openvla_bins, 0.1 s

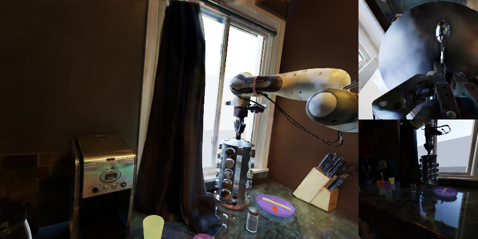R 325 99 958, -7 99 9, -3 9 -100, 8. Camera 523, 8 -99 -9

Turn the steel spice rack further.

128 128 128 125 158 130 1
